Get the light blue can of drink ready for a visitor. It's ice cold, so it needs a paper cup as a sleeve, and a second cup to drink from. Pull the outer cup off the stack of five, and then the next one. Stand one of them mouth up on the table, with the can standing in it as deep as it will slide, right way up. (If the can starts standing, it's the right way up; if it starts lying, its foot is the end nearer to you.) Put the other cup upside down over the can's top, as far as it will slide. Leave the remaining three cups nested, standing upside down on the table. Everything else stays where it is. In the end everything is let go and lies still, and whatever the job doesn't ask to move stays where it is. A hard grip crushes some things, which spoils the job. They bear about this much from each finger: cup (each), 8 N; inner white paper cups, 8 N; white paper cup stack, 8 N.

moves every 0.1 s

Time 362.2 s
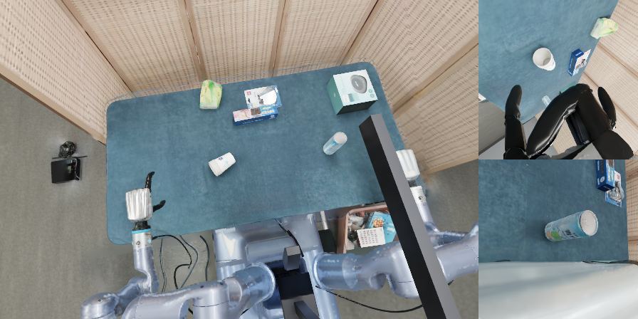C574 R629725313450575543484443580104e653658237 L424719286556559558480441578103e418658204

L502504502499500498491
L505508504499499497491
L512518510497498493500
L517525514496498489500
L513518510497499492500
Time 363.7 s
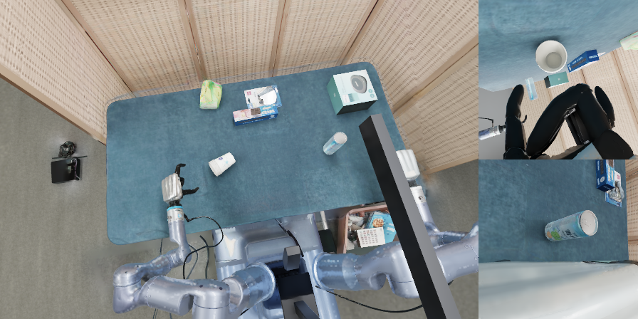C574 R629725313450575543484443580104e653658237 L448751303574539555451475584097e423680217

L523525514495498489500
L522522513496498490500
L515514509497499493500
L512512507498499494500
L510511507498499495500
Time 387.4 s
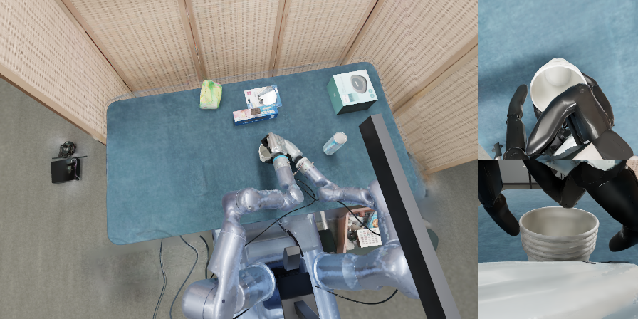C574 R531766332403523491490500600062e610694270 L528756332500600500520500598090e500671268

hold
hold
L500500500500501500474
L500500500500501500474
L499500500500500500487
hold
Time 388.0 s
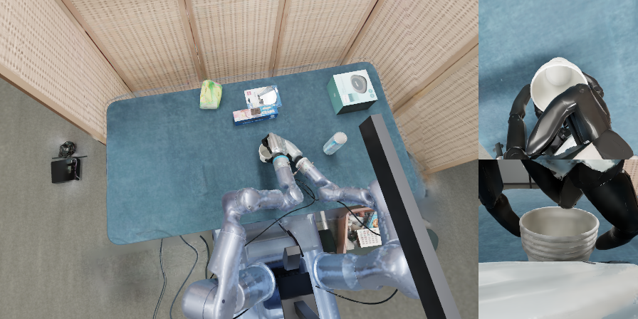C574 R531766332403523491490500600062e610694270 L528756331500600499521501598072e500671268

hold
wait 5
L500500500500500500519
L500500500500500500519
L500500500500500500509
L501500500500500500505
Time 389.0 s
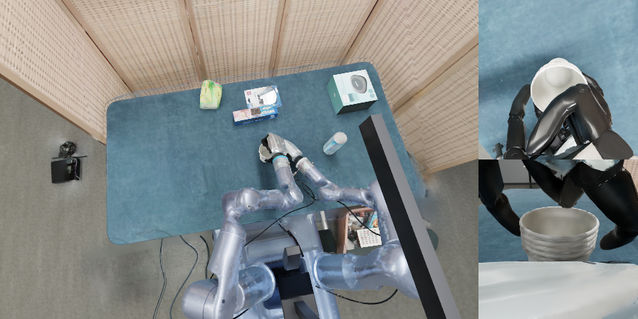C574 R531766332403523491490500600062e610694270 L528756331500600500520500598079e500671268

hold
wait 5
L500500500500500499486
L500500500500500499486
L500500500500500500495
hold
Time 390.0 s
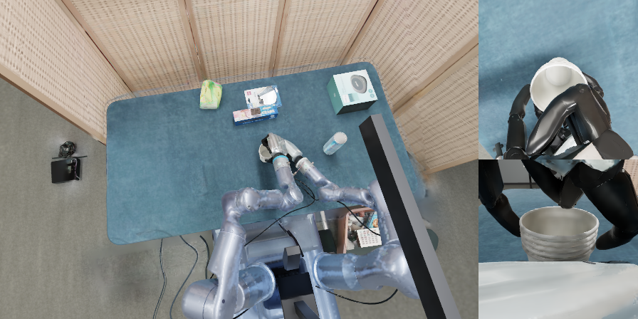C574 R531766332403523491490500600062e610694270 L528756331500600499520500598073e500671268

hold
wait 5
L500498500
L500497500
L499494501
L499491501
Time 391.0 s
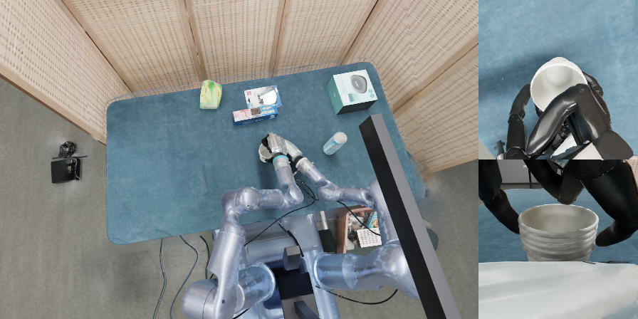C574 R531766332403523491490500600062e610694270 L528754331500600499520501598073e499670269

L500492501
L500494501
L500497500
hold
hold
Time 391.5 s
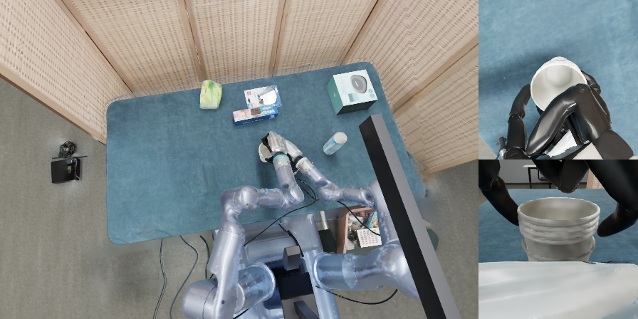C574 R531766332403523491491500600062e610694270 L528752331500600499520501598073e499668269

hold
L500496500
L500492500
L500483501
L500475501
L500468502
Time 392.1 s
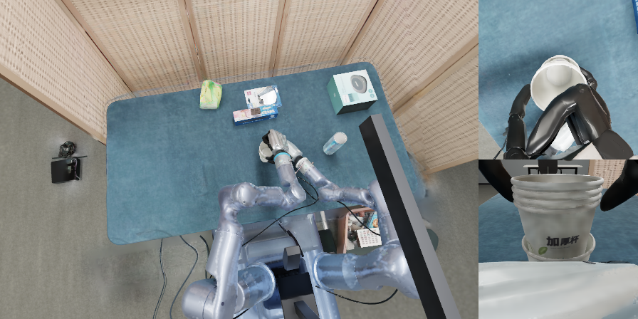C574 R531766332403523491491500600062e610694270 L528745331500600499520501598073e497663271

L500464501
L500466501
L500470501
L500480501
L500487501
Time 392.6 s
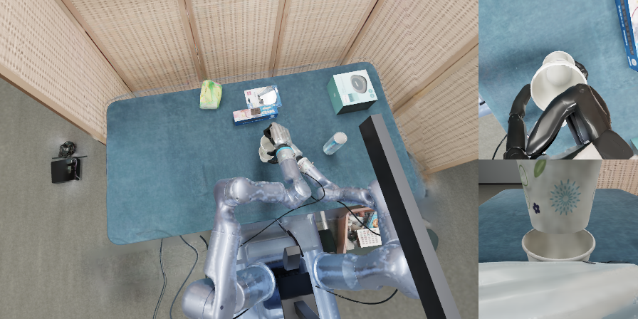C574 R531766332403523491491500600062e610694270 L528731331500600499520500598073e495653272

L500495500
L500498500
hold
hold
R500500500500500500528
